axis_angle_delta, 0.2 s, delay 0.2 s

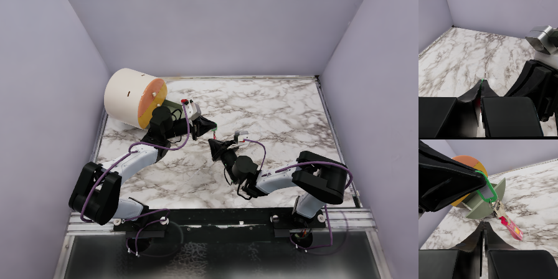R 264 24 186, 91 41 8, 40 -80 -45, 3. L 295 24 251, 30 -95 -1, -95 -30 2, 2. Camera -173 44 954, 50 -1 -87, -2 -100 0

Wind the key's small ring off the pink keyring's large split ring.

right position: 1.3 0.2 0.2; rotation: 0.11 -0.31 -0.94 1.6
left position: 0.0 0.0 0.0; gripper: 0.0
